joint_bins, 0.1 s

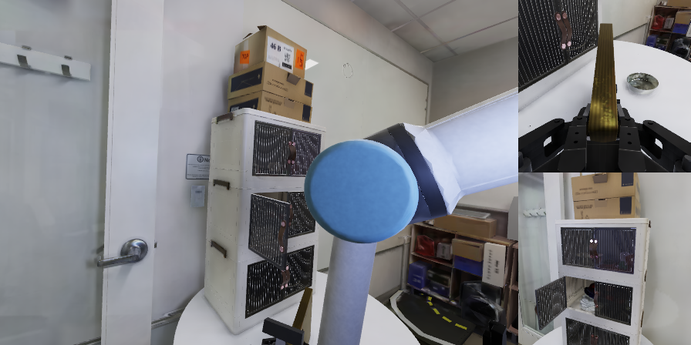R joints -151 26 59 -189 -156 75, 513 178 131, 53 -75 -40, -82 -57 0, 25. Camera 92 558 623, 86 -50 -3, -50 -86 5

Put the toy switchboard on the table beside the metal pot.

128 128 128 128 128 128 17
